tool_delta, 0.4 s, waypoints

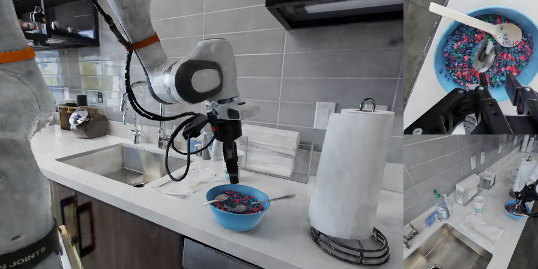R 93 239 585, 20 98 8, 7 -10 99, 28. Camera 370, 1 21 98, 100 -3 0

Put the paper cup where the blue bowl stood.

R515563509513485501510
